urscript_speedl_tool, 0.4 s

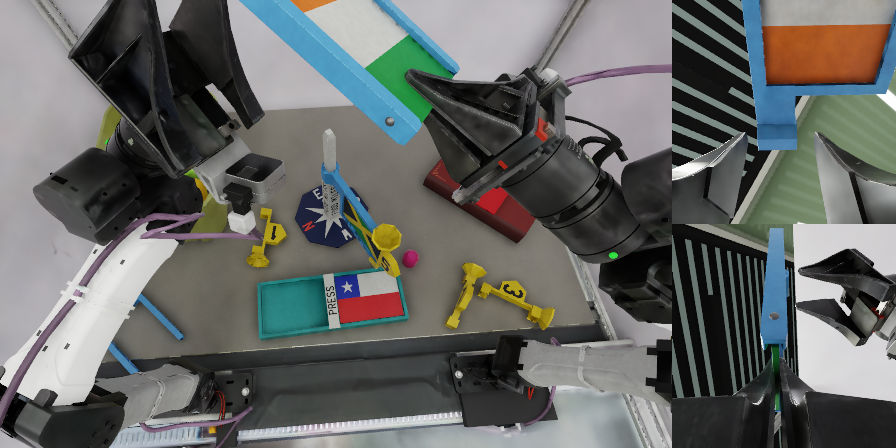R 56 172 191, -76 -38 53, -50 86 -10, 4. L -101 139 238, 68 -73 -5, 43 34 84, 60. Camera 816, -1 89 45, 100 1 0

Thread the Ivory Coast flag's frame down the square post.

speedl(in_tool([-0.001, 0.000, 0.000, 0.00, -0.01, 0.00]), a=5) # right
rq_move(255) # right
speedl(in_tool([-0.002, -0.004, 0.049, 0.00, 0.00, 0.00]), a=5) # left
rq_move(82) # left
